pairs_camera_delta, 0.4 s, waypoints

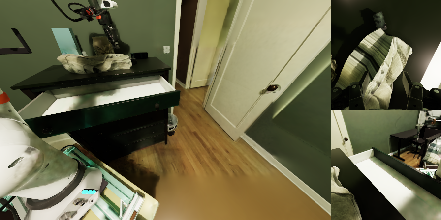R -330 -421 618, 9 69 72, 67 50 -56, 61. Camera 610, -1 -77 -64

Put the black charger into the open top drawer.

position x=+53 y=-40 z=+54 rotation rx=+1.8 ry=-9.4 rz=-13.1 grip=-1
